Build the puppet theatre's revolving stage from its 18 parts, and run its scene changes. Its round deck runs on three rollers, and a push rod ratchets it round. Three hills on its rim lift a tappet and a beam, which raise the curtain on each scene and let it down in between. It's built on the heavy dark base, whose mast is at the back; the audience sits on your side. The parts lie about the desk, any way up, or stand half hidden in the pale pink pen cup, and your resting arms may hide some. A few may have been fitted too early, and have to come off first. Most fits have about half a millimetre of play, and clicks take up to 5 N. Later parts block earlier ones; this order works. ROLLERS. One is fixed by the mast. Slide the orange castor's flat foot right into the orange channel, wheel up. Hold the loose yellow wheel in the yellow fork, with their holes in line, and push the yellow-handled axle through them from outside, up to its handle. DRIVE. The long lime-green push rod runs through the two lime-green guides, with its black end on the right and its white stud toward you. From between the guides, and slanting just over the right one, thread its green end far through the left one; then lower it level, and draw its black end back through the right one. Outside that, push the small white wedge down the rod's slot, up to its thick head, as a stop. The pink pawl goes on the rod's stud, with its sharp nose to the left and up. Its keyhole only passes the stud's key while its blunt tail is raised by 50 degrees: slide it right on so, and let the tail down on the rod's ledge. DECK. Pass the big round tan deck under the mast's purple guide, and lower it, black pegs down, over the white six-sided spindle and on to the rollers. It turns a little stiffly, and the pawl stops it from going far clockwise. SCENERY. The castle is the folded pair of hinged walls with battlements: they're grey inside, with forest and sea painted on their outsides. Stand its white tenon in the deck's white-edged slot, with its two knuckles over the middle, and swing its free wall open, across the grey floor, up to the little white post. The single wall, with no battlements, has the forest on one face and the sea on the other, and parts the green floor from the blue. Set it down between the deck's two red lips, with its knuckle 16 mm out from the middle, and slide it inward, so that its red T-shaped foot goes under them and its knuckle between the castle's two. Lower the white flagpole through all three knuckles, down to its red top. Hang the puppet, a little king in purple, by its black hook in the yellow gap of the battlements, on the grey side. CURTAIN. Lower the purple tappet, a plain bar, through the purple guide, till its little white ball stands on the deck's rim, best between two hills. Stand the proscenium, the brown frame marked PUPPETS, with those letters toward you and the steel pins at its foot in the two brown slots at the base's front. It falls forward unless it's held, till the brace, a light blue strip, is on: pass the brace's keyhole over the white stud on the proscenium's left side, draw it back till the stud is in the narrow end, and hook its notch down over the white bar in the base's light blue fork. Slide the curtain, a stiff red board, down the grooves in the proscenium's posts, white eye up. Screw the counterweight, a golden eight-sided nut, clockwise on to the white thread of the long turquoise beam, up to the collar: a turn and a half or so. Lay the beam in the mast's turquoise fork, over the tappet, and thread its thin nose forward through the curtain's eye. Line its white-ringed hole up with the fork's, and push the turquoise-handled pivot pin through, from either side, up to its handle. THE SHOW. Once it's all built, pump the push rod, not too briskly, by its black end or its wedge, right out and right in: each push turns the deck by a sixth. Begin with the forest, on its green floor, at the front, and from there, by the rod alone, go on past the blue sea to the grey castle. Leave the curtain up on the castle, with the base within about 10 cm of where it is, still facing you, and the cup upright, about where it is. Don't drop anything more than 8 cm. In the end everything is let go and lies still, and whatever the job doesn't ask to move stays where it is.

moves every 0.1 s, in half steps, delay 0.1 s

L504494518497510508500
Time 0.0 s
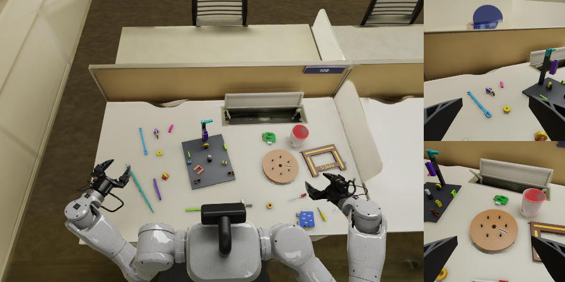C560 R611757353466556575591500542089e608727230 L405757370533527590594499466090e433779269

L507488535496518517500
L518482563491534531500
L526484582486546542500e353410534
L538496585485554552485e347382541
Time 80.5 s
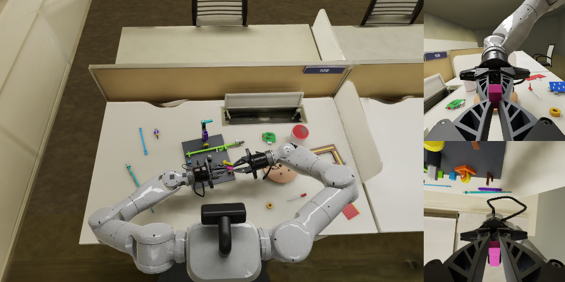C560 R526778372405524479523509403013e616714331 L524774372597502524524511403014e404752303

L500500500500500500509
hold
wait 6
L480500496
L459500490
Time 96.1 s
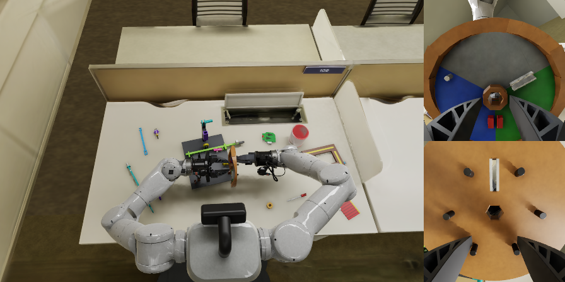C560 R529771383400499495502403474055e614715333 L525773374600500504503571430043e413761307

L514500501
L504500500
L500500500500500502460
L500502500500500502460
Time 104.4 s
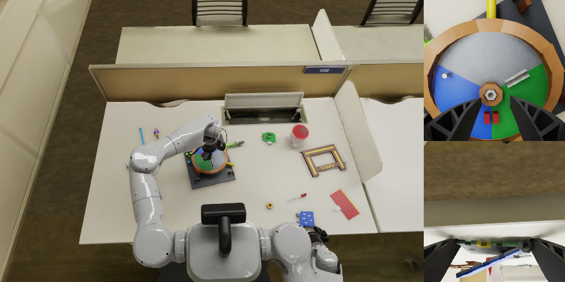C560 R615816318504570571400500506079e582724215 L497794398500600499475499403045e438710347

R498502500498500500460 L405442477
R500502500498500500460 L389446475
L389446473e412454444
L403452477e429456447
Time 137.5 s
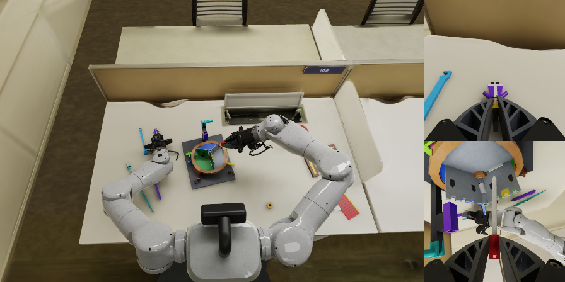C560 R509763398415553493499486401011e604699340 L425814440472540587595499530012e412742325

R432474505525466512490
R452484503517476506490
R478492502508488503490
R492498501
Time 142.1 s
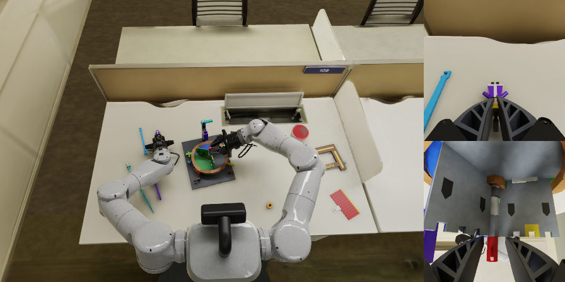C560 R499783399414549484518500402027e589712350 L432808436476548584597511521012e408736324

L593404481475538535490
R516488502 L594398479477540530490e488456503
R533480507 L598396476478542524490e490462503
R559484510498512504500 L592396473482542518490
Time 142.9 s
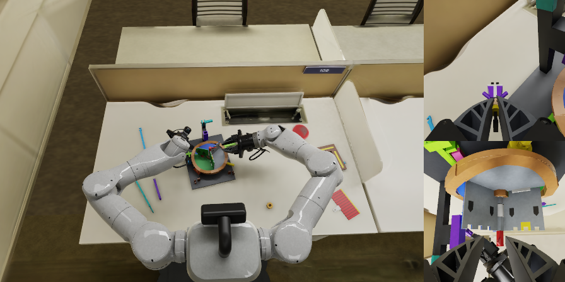C560 R521783403410541511486494401027e607710338 L470779418505575566578539451012e405717326

R622540494481570516500 L584396458492548505490
R620538496481570512500 L584404452493550507490
R620534494481568512500 L585412448493550509490e517416508
R620532494481570510506 L589442443482544522490e563358530
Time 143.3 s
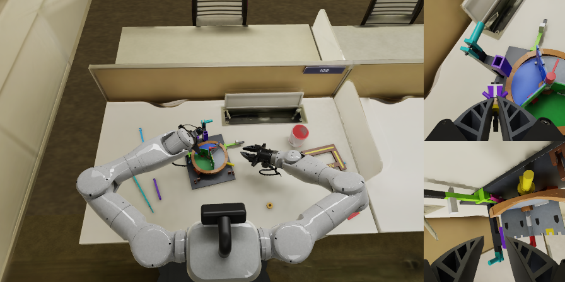C560 R546791403422537550441479422027e623713320 L488765404523583551553534422012e411702329

R620532494480570506506 L589464443473540535490
R618530493480568504506 L579490462464528546490
R618526493482570504500 L568518475457514552490e741362539
R616524491482570504500 L553538491453502553490e766428531
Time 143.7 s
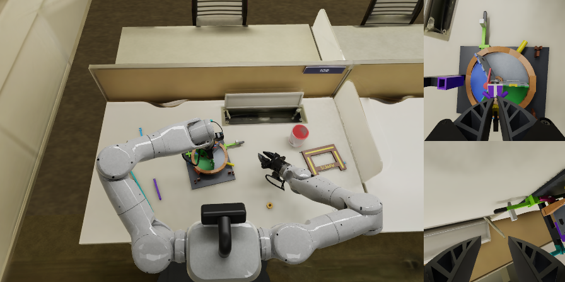C560 R572797403455545578411470466035e631715304 L503768391505599516529514405012e438681337

R615522489482568502500 L546544502453498551490
R615520489482570500505 L528560503467498537490e681556521
R615518487482570498505 L518578496478500524490e618570517
R611514483484568498505 L504568498493502511490
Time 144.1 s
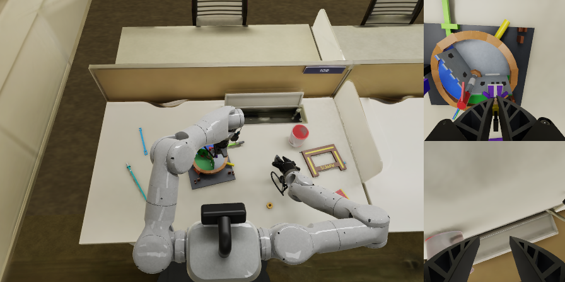C560 R598803401500557583407470520039e632716298 L508780390479597490530497405012e473680342

R613510485483568496500 L494546501
R609510483482566496500 L498520500
R611508485481566494500e488498541
R615506483481566492500e485498550 L504494504e519486488
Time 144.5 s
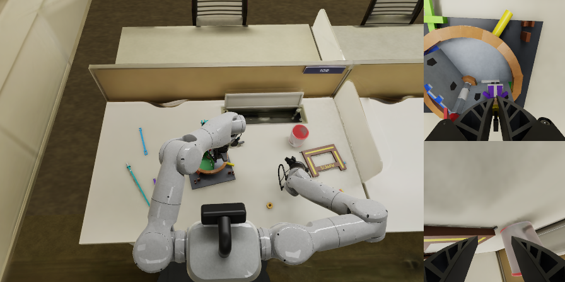C560 R623806396541566563429480567041e631715304 L507787389478597489530496405012e477685343

R615508481481566494500 L504494504e523484486
R601504482481558492500 L499490510
R589502483483550492500 L502494504
R565502488487536495500 L502498502
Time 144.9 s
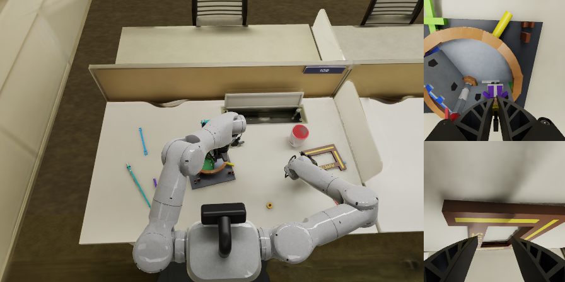C560 R644807391564571529464494593041e627715314 L507786390478597490529497404012e479684342

R547500491491526495500
R524500496496514496500 Le515492490
R506502499 Le513494493
hold
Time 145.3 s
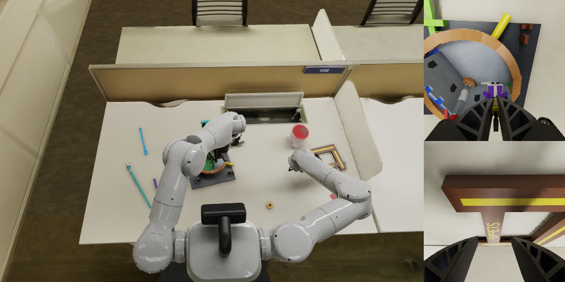C560 R650807390569570519475498597041e625715319 L508786390479597490529497404012e480684341

hold
hold
hold
hold
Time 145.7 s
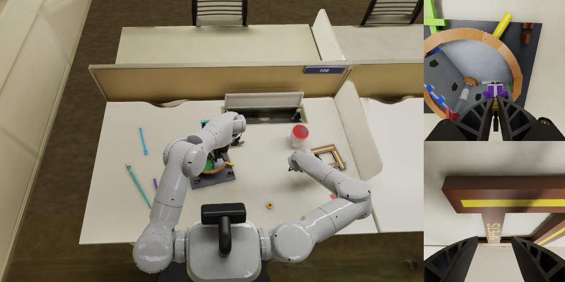C560 R650808390569570519475498597041e624715319 L507786390479597490529497404012e481683341

hold
hold
hold
L496508498498500502507
L490516499496500504500
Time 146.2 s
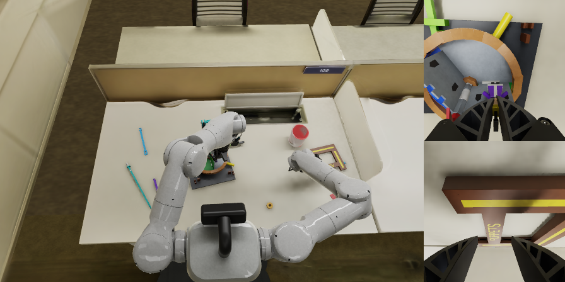C560 R650808390569570519475498597041e624715319 L507786390478597490529497404012e481684341

L492522497
L496520496
L498516496
L500514496
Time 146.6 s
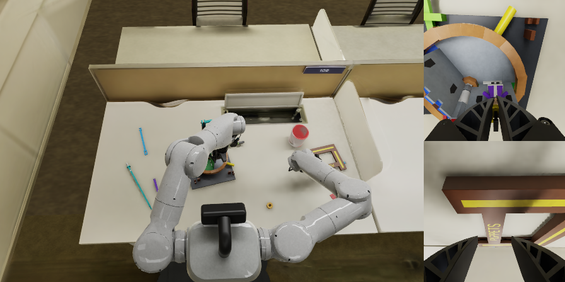C560 R650808390569570519476498597041e624715319 L506789390477597489529496404012e482686342

L500512496
L500512496
L500508496
L500504496
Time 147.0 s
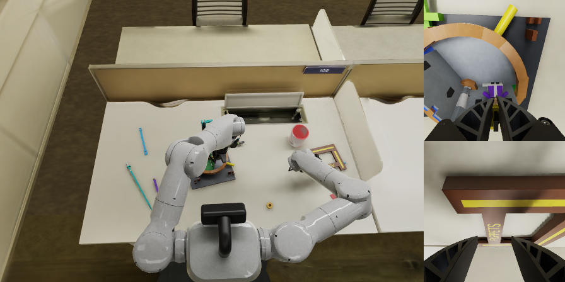C560 R650808390569570519476498597041e624715319 L506791390476597489529496404012e482687342

L500502498
hold
L500502496
hold
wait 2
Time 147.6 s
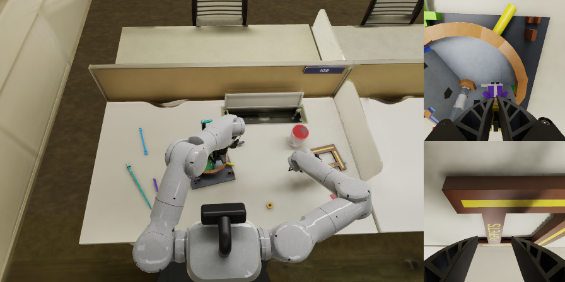C560 R650808390569570519476498597041e624715319 L506791390477597489529496404012e482687342

hold
R512510503500500502495 L500500500500500500514
R523522506500500502495 L500500500500500500508
R529528507498498500494
R525528508
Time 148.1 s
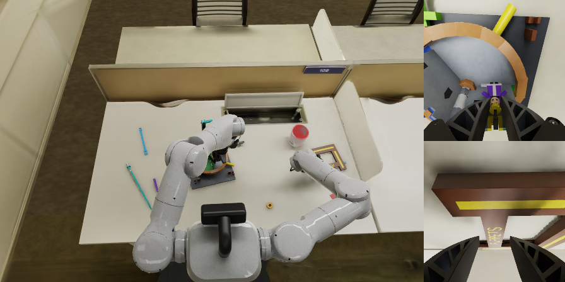C560 R654811391568571519475498597036e624716320 L506791390477597489529496405021e482687342

R521520506
R515516505
R506508503 L504482504
L509462505
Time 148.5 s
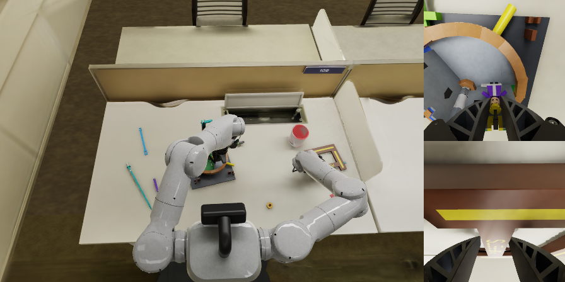C560 R657815391569570518475499597034e623718321 L506790389477596488530495405021e482685342

R498500504500500500465 L502442502500508502500
R498500502500500500465 L491436493500514502500
R500500500500500500477 L450462465498536500500
R500500500500500500476 L412490440494556497500
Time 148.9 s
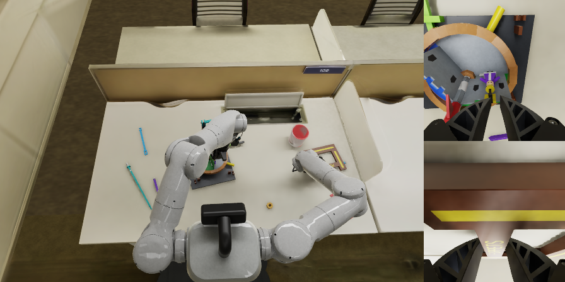C560 R657815392569570518475499597024e623718321 L503781387475596490515494401021e478678338

R500500500500500500476 L391510428491564489504
L389520434492566483500e371444476
L387532435492566481506e363466477
L393540434492564479500
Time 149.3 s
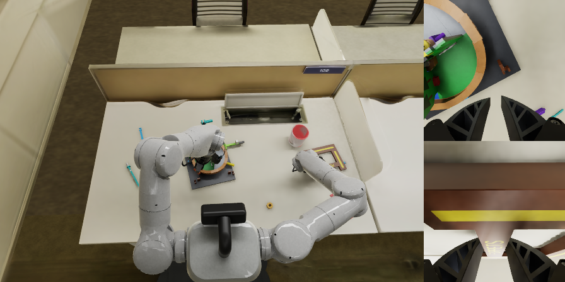C560 R657815392569570518475499597024e623718321 L481787373482598497464490407025e458666333

L389544434494562480505
L389546436496560480500
L389548434496556484500e386512463
L391548432497552486500e388520461
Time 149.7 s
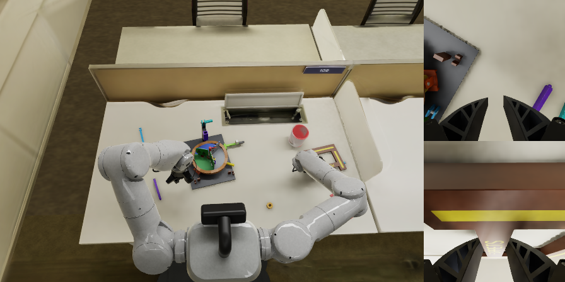C560 R657815392569570518475499597024e623718321 L458796361494600500424495435029e437664326

L407542437497542488500
L416534442497534494500
L440524460498524498500
L455518470498514500500
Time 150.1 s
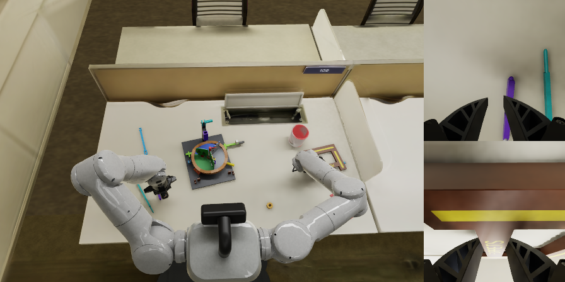C560 R657815392569570518475499597024e623718321 L442804350499600499409499459029e423667321

L477508486500508500500e479506486
L491502493e485504489
hold
hold
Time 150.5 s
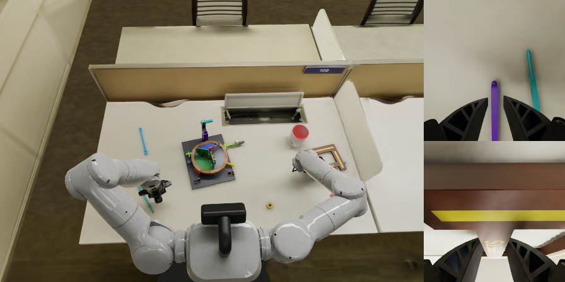C560 R657815392569570518475499597024e623718321 L439805348499600499408499462029e420668319

hold
L500516500500500500494
L500532500502502502494
L502542496500500500493
L503544494
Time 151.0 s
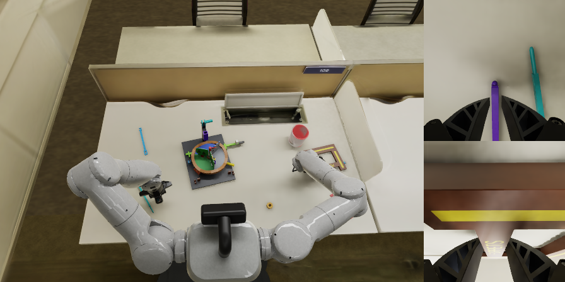C560 R657815392569570518475499597024e623718321 L439810349499600500407499462023e420671322

L500536496
L500526496
L500514498
L500506500
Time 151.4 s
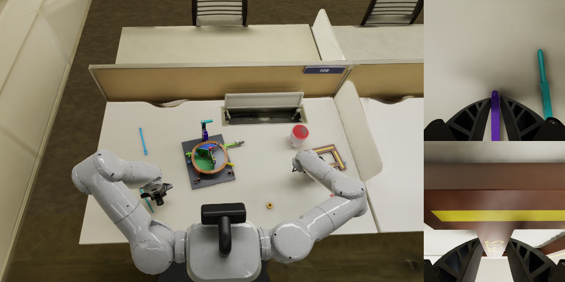C560 R657815392569570518475499597024e623718321 L439815348499600500407499462021e419675325

L500502500502500500478
L500502500502500500478
L502502498500500500490
L500502498498500500491
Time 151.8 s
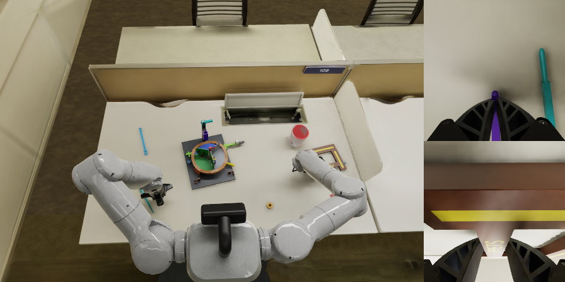C560 R657815392569570518475499597024e623718321 L439815349499600501407499462010e419675326

L500502498500500500491
hold
hold
hold
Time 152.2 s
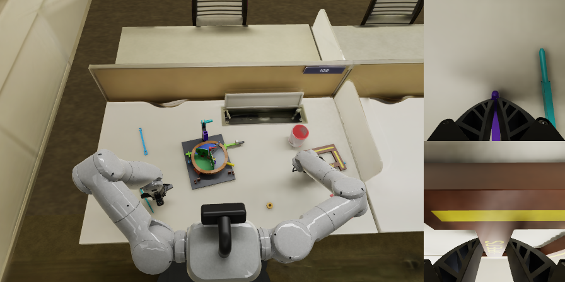C560 R657815392569570518475499597024e623718321 L439815349499600501407499462010e419675325

hold
L500482498
L500464498
L517444529495484490491
L535436553490470481491
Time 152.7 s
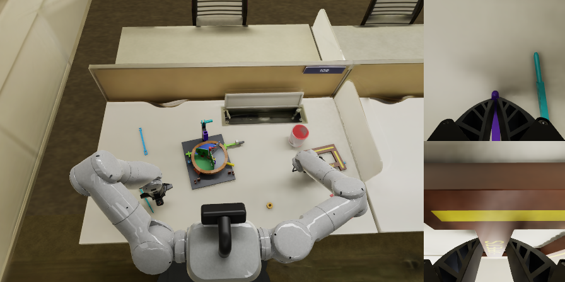C560 R657815392569570518475499597024e623718321 L441809348502600496409500458010e419672323

L548428586492460475491
L555426591489454469491
L557422595489454465491e482514496
L555424591488456463491e478522500
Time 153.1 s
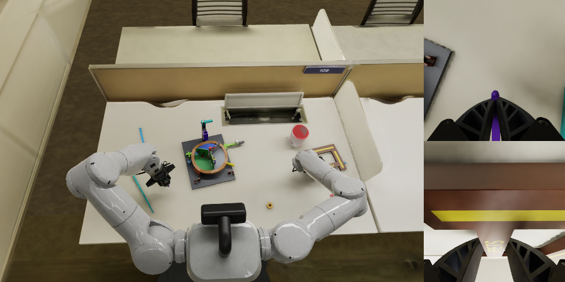C560 R657815392569570518475499597024e623718321 L453794364527596491429513431010e418671321

L557426587488458459491
L556426583488460459491
L556426581488460459491
L556426579488462457491
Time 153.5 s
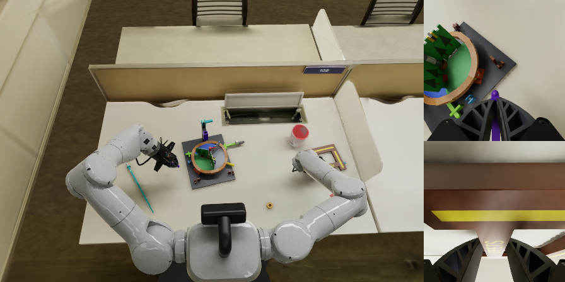C560 R657815392569570518475499597024e623718321 L466778381557582495460523411010e415677322

L556428577487466453491e475550512
L556428577487468451491e473558515
L556428577485468447491
L556430577485470445491
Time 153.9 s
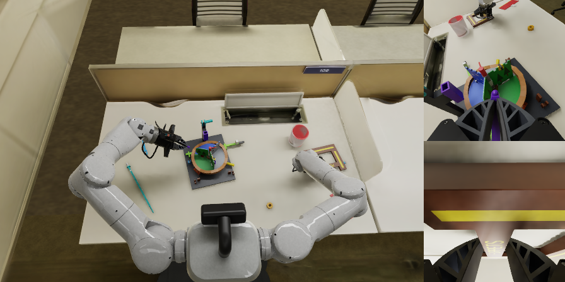C560 R657815392569570518475499597024e623718321 L478761398583556506492522403010e412686326

L556436577484472443491
L558440577484474441491
L553456567485480447491e507576531
L550470557485484451491e511576529
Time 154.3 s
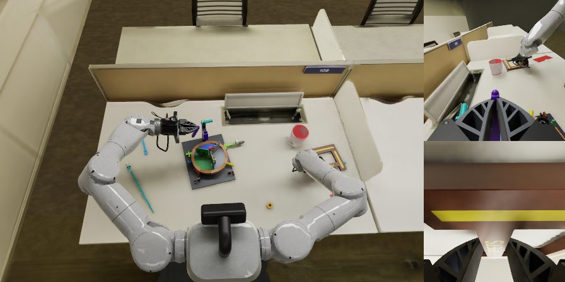C560 R657815392569570518475499597024e623718321 L490746414596519519517510402010e413698331

L536492543488488463491
L527512528492492475491
L515512513495496486491
L506508501
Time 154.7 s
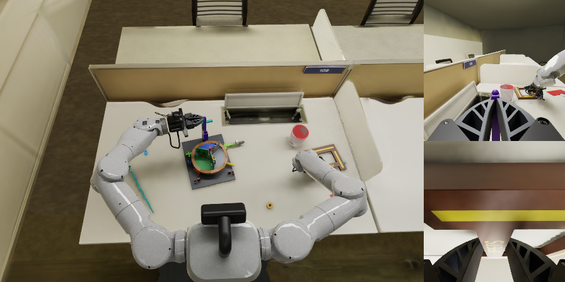C560 R657815392569570518475499597024e623718321 L495746421597500525525499403010e415707336

hold
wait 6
L502510500502500500508
L500522500
L500524498
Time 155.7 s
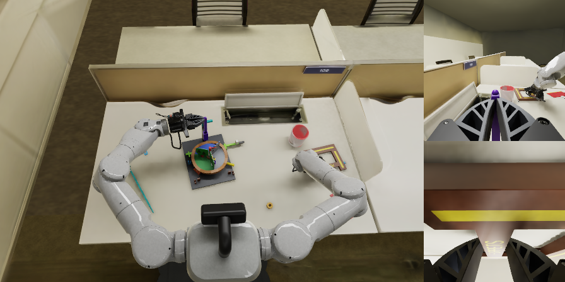C560 R657815392569570518475499597024e623718321 L495747421597500525525500403010e416709336

L500518498
L500512500
L500512500
L502510500
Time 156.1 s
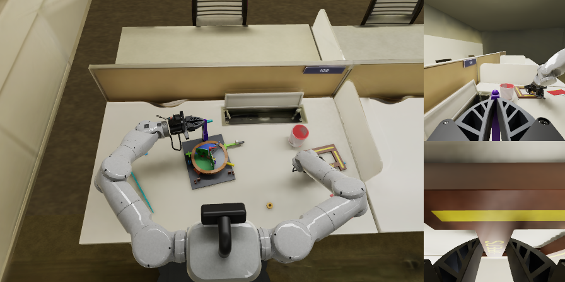C560 R657815392569570518475499597024e623718321 L495750421597500525525500403010e416711337

L502510498
L500516498
L500522500
L500536500
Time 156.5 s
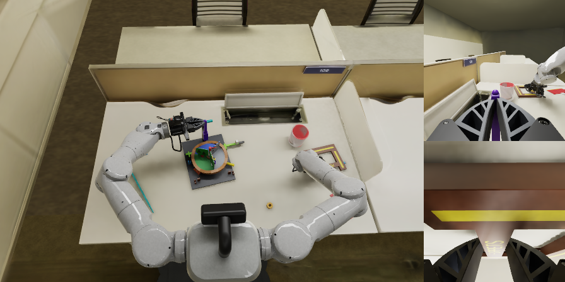C560 R657815392569570518475499597024e623718321 L495753421597500525525500403010e417713337

L500546500
L500556498
L502556498
L502556498
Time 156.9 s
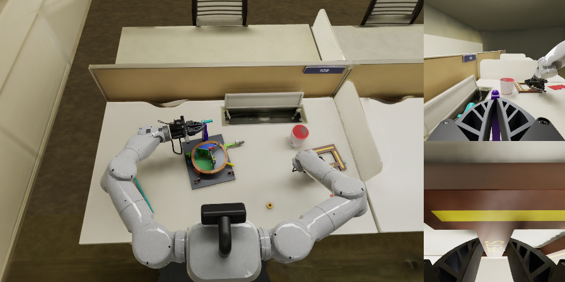C560 R657815392569570518475499597024e623718321 L495763421597500525525501403010e420719339

L502556498e512548501
L502552498e510548499
L500548498
L500534498
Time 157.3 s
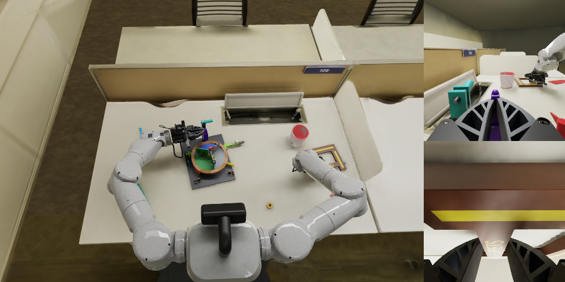C560 R657815392569570518475499597024e623718321 L495772421597500525525500403010e422726339

L500520498
L500510498
L500506498
hold
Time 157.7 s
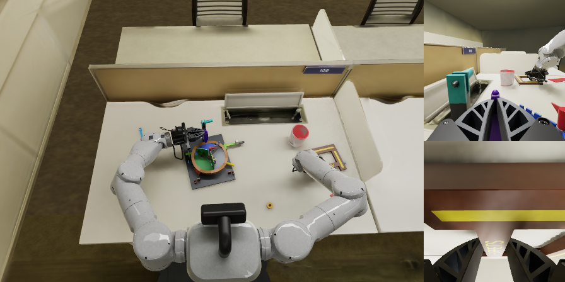C560 R657815392569570518475499597024e623718321 L495775421597500526526500403010e424729339

hold
hold
R500480500 L500502498500500502516
R500462500 L500502498500500502516
R465444495510512519490 L498498502500500500510
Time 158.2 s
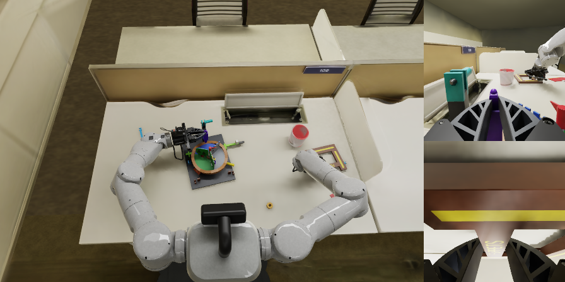C560 R657811391569570518476499597024e625716318 L495775420597500525525500403024e424729339

R432438484516522539490 L498496504
R406432483521530554490
R394432480520534562490
R390430483518534567490 L482500496
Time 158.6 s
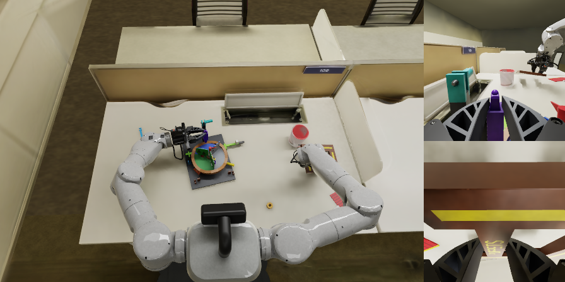C560 R639799386542589514500484599024e630713307 L495775420597500525525500403025e423729339

R390430485518532567490 L463500490
R392430484514530563490 L436510478507502513500
R392432484512528563490 L422520467517508527500
R392432486510524561490 L406528465527514546500
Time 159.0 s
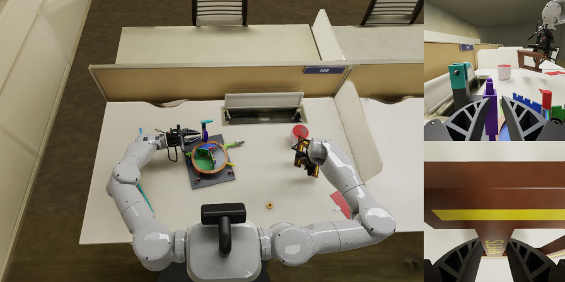C560 R615786381499598518531483594024e633714295 L485778415597508522521508403025e418725336

R396432486510522559490 L402536461534520561500e451442471
R394430488509518555490 L394534468535524567506e457442472
R396428486507516554490 L393528478534526565506
R400442486501514550490 L394530486530528565507
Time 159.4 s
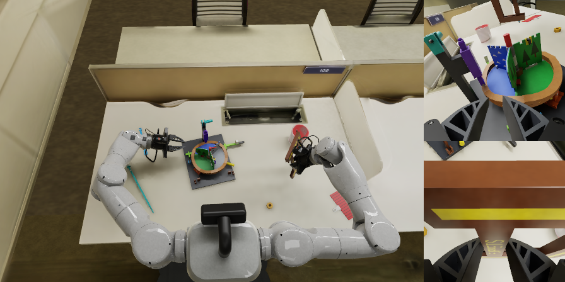C560 R591772378461589525549497587024e634717287 L464788407586549512493535407030e411715332

R410458487496514545490 L397528490526530566505
R422482487488516537490 L399528496526534566506e489464487
R432498486483516534490 L401526499524536566500e487474485
R437506488481516534490 L408524507524536562505
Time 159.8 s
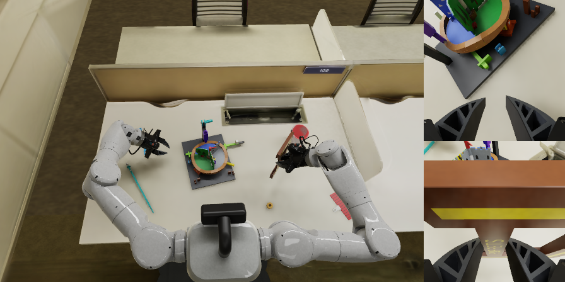C560 R574767375439575525557519580024e634719284 L442797405554584506451537421036e409706330

R437508488481516532490 L412524508524540562500
R438510486481516532490 L415526512524542562500
R436510484481514532490 L423524513526544560500
R436510486481514532490 L437520512523540552500e482498482
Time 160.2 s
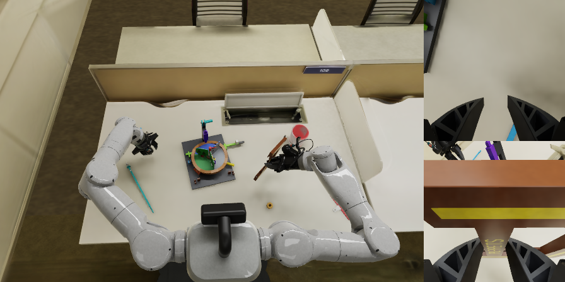C560 R561768373425561524558544569024e634719284 L423803407512598513417518447039e408702328

R436510486481514532490 L448516507520534542500e480506480
R434510484481516534490 L464514505515524529500
R434510484481516534490 L476510500508518519500
R434510482479514532490 L488502503505508510500
